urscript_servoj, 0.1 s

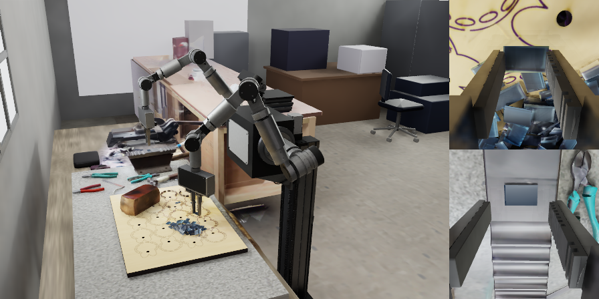R joints 51 88 -90 -77 -1 -65 -5, 480 -461 160, -1 1 -100, -6 100 1, 34. L joints -67 104 68 -108 -5 -45 -50, 407 146 59, 0 0 -100, -46 89 0, 23. Torso joints 648. Base. Head 0 51. Camera 796 1513 835, -33 -88 -34, -94 35 0
servoj([0.8979, 1.5381, -1.5778, -1.3454, -0.0166, -1.1288, -0.0787]) # right
rq_move(161) # right
servoj([-1.1664, 1.8204, 1.1793, -1.8868, -0.0804, -0.7858, -0.8811]) # left
rq_move(190) # left
set_torso([0.648])
set_base([0.000, 0.000, 0.0000])
set_head([-0.0002, 0.8985])

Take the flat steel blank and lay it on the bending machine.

servoj([0.9033, 1.5385, -1.5777, -1.3368, -0.0166, -1.1427, -0.0787]) # right
rq_move(163) # right
rq_move(209) # left
set_base([0.000, 0.000, -0.0005])
set_head([-0.0001, 0.8967])
